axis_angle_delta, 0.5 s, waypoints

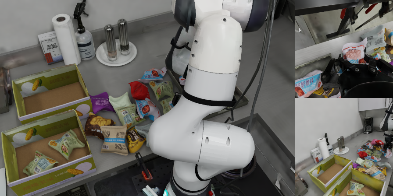R 348 -180 81, -10 33 -94, 32 90 28, 76. Camera -301 267 1103, 59 -25 -76, -40 -92 -1

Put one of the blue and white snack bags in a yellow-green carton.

position: -0.5 0.3 0.6; rotation: -0.12 0.97 -0.22 2.0; gripper: 7.5
